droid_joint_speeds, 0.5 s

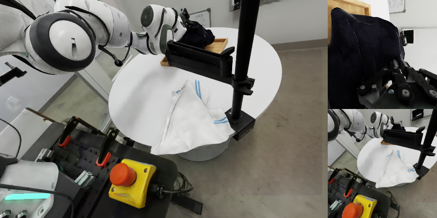R joints -6 100 -9 -32 9 190 92, 901 -144 128, 83 -17 -53, 52 -10 85, 9. Camera 132 -423 451, 47 47 -74, 37 -87 -32

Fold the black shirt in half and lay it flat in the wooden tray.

[0.00, 0.01, -0.02, 0.01, -0.05, -0.01, 0.06, 1.00]
